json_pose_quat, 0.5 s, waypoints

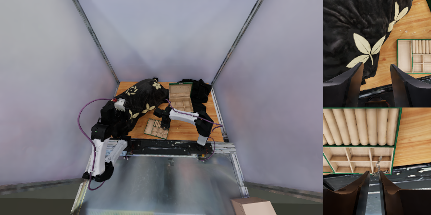R 137 -5 83, 9 3 -100, -24 -97 -5, 18. L 162 268 288, 80 -20 -56, -23 -97 1, 45. Camera -174 -5 949, 51 3 -86, 3 -100 -2
{"right": {"position": [0.137, -0.005, 0.083], "rotation": [0.018, -0.991, 0.124, -0.042], "gripper": 0.018}, "left": {"position": [0.162, 0.268, 0.288], "rotation": [0.061, 0.877, -0.100, 0.466], "gripper": 0.045}}

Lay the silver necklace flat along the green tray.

{"right": {"position": [0.133, -0.012, 0.081], "rotation": [0.000, -0.992, 0.119, -0.035], "gripper": 0.015}, "left": {"position": [0.163, 0.268, 0.288], "rotation": [0.061, 0.877, -0.101, 0.466]}}
